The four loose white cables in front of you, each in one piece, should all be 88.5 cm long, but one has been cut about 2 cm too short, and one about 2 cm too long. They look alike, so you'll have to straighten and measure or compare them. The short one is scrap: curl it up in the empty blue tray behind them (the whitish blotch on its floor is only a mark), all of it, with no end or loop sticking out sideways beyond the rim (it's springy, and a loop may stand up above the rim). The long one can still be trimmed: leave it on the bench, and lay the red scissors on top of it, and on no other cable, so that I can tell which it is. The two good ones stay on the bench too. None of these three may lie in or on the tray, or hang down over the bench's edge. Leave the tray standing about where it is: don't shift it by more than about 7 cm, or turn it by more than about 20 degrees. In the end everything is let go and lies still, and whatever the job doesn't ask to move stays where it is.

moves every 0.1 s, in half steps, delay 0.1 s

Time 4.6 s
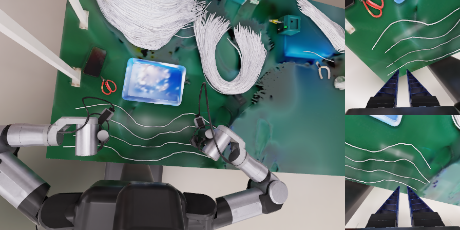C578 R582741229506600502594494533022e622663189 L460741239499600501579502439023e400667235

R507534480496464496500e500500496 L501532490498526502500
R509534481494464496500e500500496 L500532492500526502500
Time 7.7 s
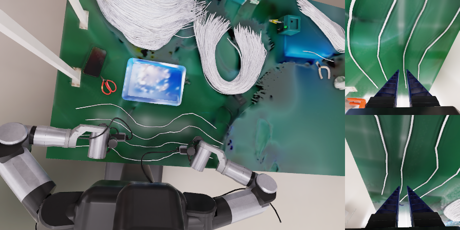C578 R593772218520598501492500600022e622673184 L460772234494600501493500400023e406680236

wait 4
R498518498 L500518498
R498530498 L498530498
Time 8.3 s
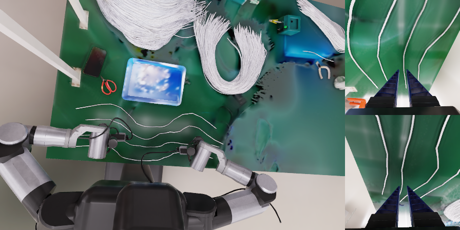C578 R593773218521598502492500600022e621674184 L461773234495600501493501400023e406681236

R496532494 L496530494
R498526496 L496524496
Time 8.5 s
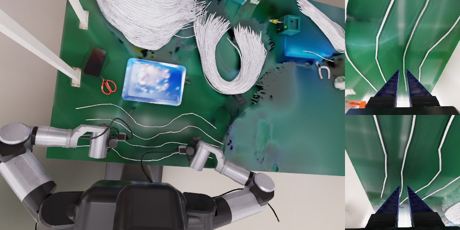C578 R593776218520598502493500600022e621676184 L460776234495600501493500400023e407683235

R498522494 L498520496
R500518496 L498516498
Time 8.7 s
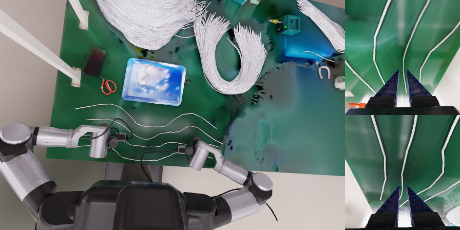C578 R593778218520598502493500600022e620677184 L460779234495600501493500400023e407684235

R498514496 L498514498
R498508498 L498508498
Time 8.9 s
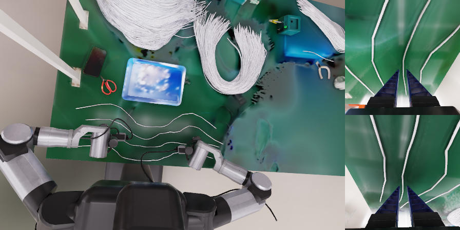C578 R593780217520598502492500600022e620678184 L460780234495600501493500400023e407685235

R498508498 L498508498
R500512500 L500510500
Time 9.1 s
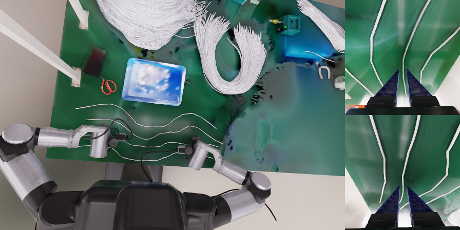C578 R593780217520598502493500600022e620679184 L460781233495600501493500400023e407685234

R498514498 L498512498
R498510498 L500510498
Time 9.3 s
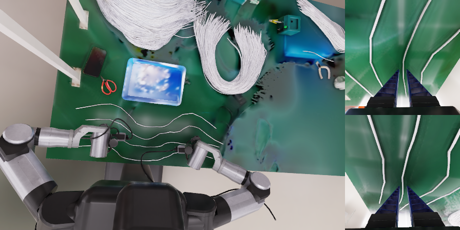C578 R593782218520598502493500600022e620679184 L460782233495600501493500400023e407686234

R498506498 L500504498
R498504498 L500502500
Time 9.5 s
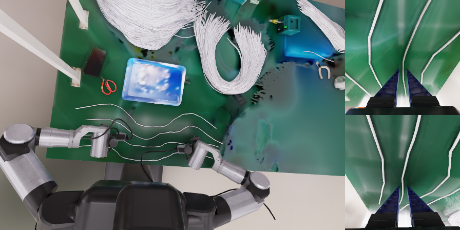C578 R593782218521598502492500600022e620680184 L460782233494600501493500400023e408686234

R498504498
R498506498
R498506498
R498504498
R498504498
R498506498
R498506498
R498504498
R498504498
R498506498
R498506498
R498504498500500500478 L500502500500500500478
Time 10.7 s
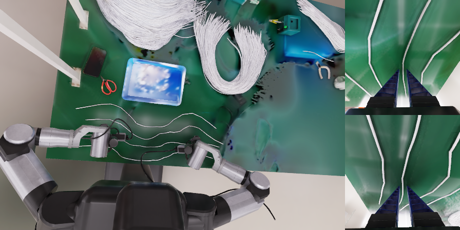C578 R593782218521598502492500600022e620680184 L460782233494600501493500400023e408686234

R498504498500500500478 L500502500500500500478
R496504498500500500490 L500500502500500500491
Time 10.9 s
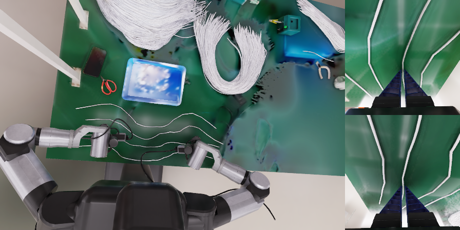C578 R593782217521598501492500600003e620680184 L460782233495600500493500400003e408686234

R496504498
R496502496
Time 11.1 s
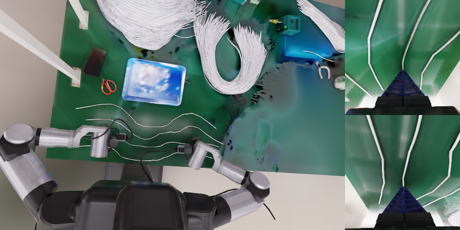C578 R593782217521598502492500600003e620680184 L460782233495600500493500400003e408686234

R496502498
R496502498
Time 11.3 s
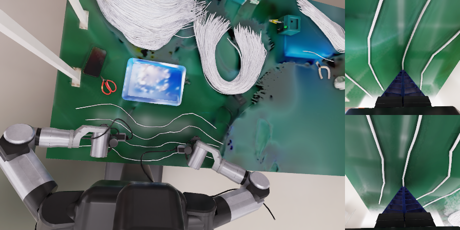C578 R593782218521598502492500600003e620680184 L460782233495600500493500400003e408686234

R496502496
R496502496
R496502498
R496502498
R496502496
R496502496
R496502498
R496502498
R496502496
R496502496
R496502498
R496502498
R492458506502512502498 L504454508502488500499
R489414513506524502498 L509408515502476500499
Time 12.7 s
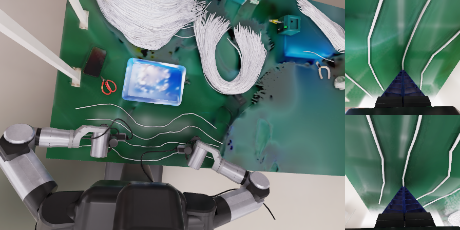C578 R592779216520598499497502600003e620678184 L460779233494600500497499400003e407684235

R488392539512528501498 L520392527504472496499
R481396543512532503498 L522396531506470496499
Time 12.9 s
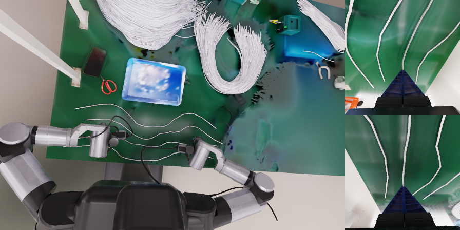C578 R591768218520598500509499600003e621673185 L462768235495600499509500400003e407680237

R481404549514532503498 L522404535506468498499
R483410551514532501498 L524410538506466498499
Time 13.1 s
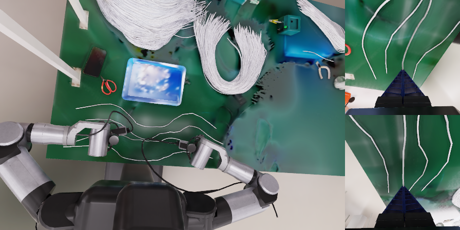C578 R589759222519598501522495597003e622670188 L464758238495600500521501402003e407675239

R481424551514534503498 L524424540508466496499
R479436553514534503498 L524438540508466496499
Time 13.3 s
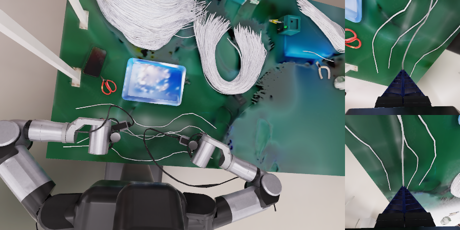C578 R587751226519598502535492593003e621668191 L466750242496600502534503406003e408672240

R479448551514534505498 L522450539506466498499
R479454553514534505498e490482535 L526456540506466498499
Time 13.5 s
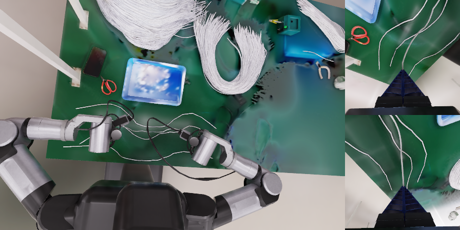C578 R585745230517598504547489588003e621667194 L468745245496600503546505411003e410670242

R488472533508520502498e494484526 L515474523504480498499
R497490516 L504490508e502484504
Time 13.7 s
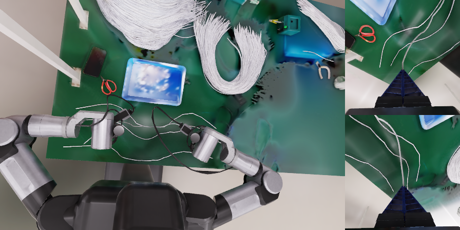C578 R584742234517598505555486583003e620666196 L470742248497600505553506416003e411668243

Le498486502
R498498504
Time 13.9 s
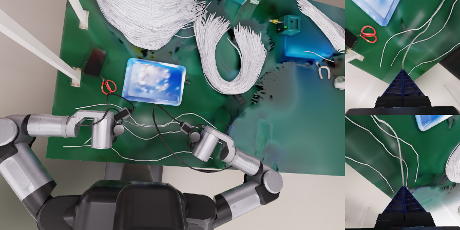C578 R584742234517598505555487583003e620666196 L470742248497600505554506416003e411667243

R498498504
R498498504
